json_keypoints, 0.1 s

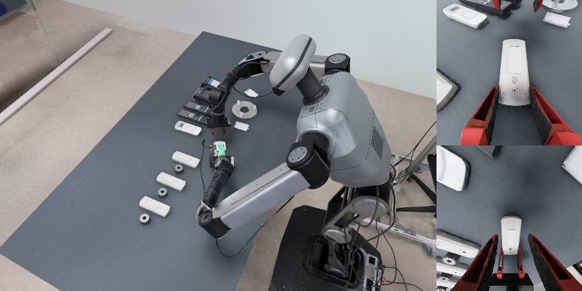R 420 -69 81, -3 2 -100, -87 -50 1, 44. L 369 22 15, 36 -64 -68, -88 -48 -1, 49. Camera 25 835 1167, 26 -59 -76, -91 -40 0
{"right": {"points": [422.6, -72.3, 200.7, 447.2, -53.3, 80.5, 391.8, -85.4, 81.1]}, "left": {"points": [326.3, 98.8, 96.7, 339.4, 5.2, 15.1, 399.4, 38.4, 15.6]}}

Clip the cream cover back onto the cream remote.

{"right": {"points": [441.1, -107.5, 230.9, 465.8, -84.9, 111.2, 409.1, -116.3, 111.1]}, "left": {"points": [327.0, 102.0, 121.2, 358.8, 19.5, 39.0, 380.7, 31.8, 39.1]}}
